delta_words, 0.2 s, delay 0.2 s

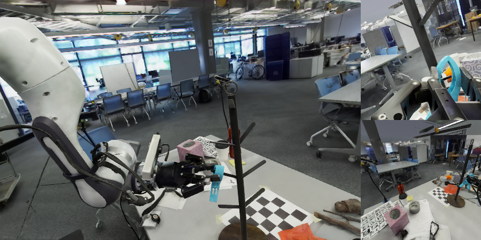R 49 301 421, 98 -5 -19, -17 32 -93, 33. Camera 609, -5 31 95, 99 16 0

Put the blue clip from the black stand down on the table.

R left 52 up 36 near 2 tipaway 0 close 33
